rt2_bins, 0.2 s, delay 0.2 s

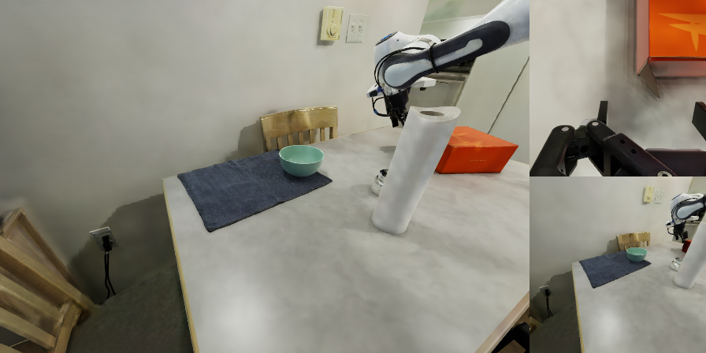R 729 -262 97, -17 -42 -89, -89 45 -4, 80. Camera 257 599 373, 77 -39 -51, -47 -88 -2

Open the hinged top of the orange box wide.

0 126 123 119 128 128 128 23
